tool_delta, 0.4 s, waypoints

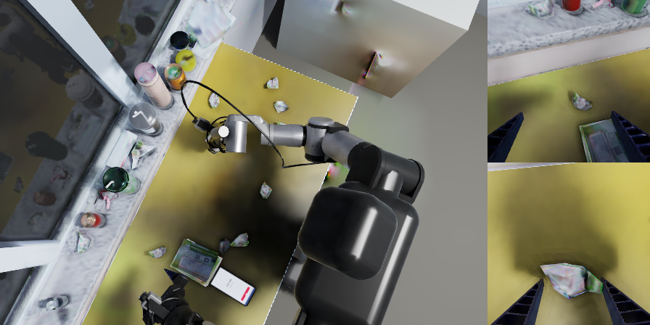R -114 1410 353, -38 90 20, 46 0 89, 67. L -275 1206 -167, -61 61 51, 63 -1 77, 103. Camera 1429, 0 98 18, 100 0 0

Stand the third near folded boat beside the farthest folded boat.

R502499445500501500501
